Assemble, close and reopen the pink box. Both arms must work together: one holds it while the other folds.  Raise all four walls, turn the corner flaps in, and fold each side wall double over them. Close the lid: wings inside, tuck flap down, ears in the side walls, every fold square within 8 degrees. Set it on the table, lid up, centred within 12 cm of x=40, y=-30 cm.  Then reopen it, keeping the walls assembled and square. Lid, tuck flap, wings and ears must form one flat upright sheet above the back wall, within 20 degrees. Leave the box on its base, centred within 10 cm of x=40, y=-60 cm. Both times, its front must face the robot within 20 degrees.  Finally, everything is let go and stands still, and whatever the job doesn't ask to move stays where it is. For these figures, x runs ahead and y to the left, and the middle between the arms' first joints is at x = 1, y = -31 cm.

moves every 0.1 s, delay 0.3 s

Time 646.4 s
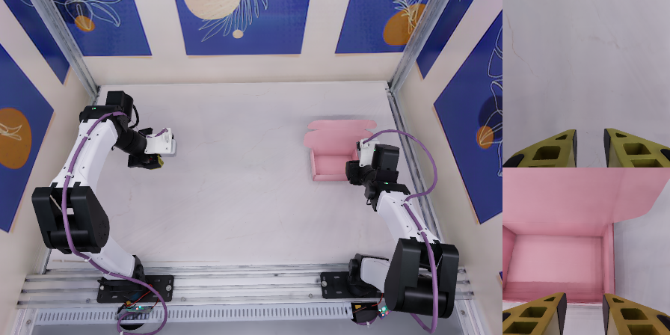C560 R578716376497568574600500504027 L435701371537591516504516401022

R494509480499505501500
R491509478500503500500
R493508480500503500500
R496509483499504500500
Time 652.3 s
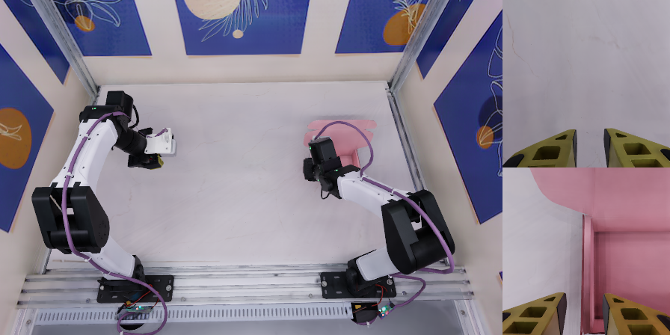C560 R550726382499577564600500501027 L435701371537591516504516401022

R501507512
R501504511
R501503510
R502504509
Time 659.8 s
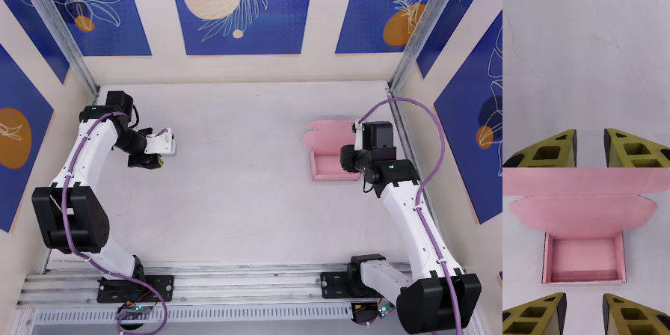C560 R569692371500574567600500499027 L435701371537591516504516401022

R500494500
R500497500
R501498500
hold
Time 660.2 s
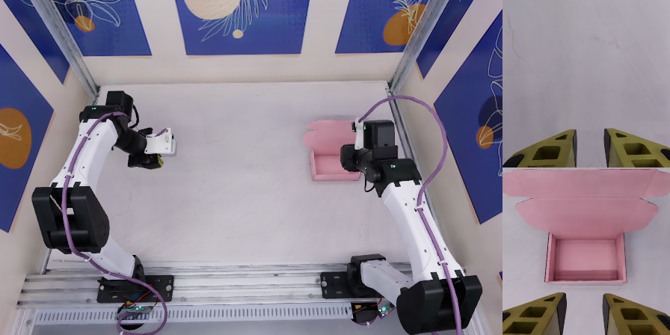C560 R569690371499574567600500501027 L435701371537591516504516401022

hold
hold
hold
hold
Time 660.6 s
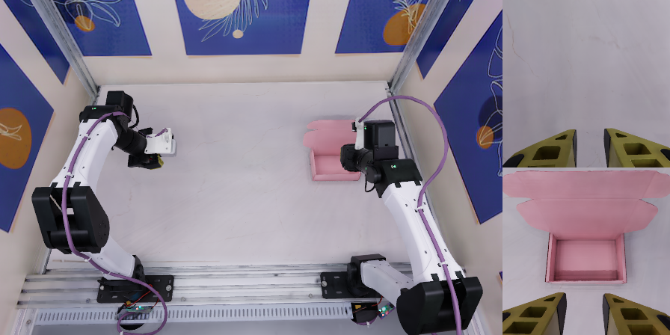C560 R569690370499574568600500501027 L435701371537591516504516401022

hold
hold
hold
hold
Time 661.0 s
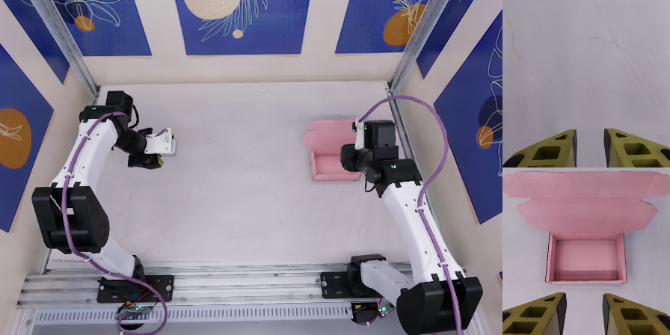C560 R569690370499574568600500501027 L435701371537591516504516401022

hold
hold
hold
hold
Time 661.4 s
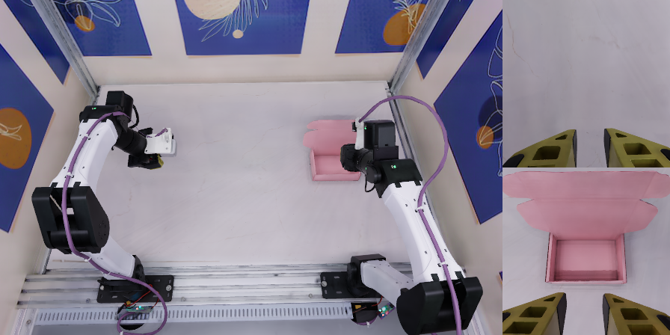C560 R569690370499574568600500501027 L435701371537591516504516401022

done
